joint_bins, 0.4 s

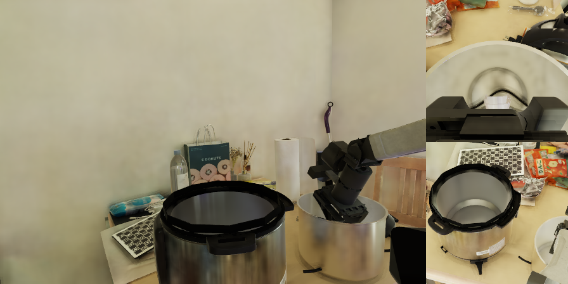R joints -19 125 103 -41 0 0, 468 -159 86, 44 -14 -89, -32 -95 -1, 45. Camera 173 459 434, 81 -57 -13, -58 -81 -6

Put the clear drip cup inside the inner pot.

128 131 117 143 128 128 0
